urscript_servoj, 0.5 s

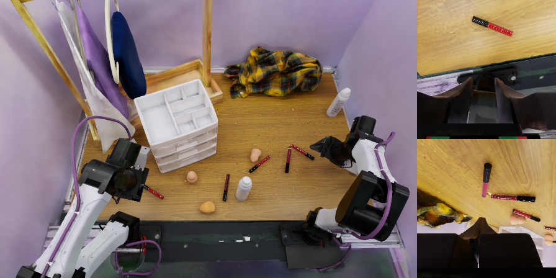R joints -26 78 48 -43 -17 97, 286 -353 96, 38 13 -92, -81 52 -26, 0. L joints -20 46 50 -78 -4 -5, 108 278 145, 29 -3 -96, -23 -97 -4, 38. Camera -160 45 958, 50 -1 -87, -1 -100 0
servoj([-0.4624, 1.3540, 0.8401, -0.7503, -0.2890, 1.6857]) # right
rq_move(255) # right
servoj([-0.3520, 0.7961, 0.8728, -1.3535, -0.0712, -0.0945]) # left
rq_move(142) # left

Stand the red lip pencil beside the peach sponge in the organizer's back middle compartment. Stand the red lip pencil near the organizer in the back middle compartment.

servoj([-0.1382, 0.8632, 0.8649, -1.2889, -0.0307, -0.3604]) # left
rq_move(138) # left
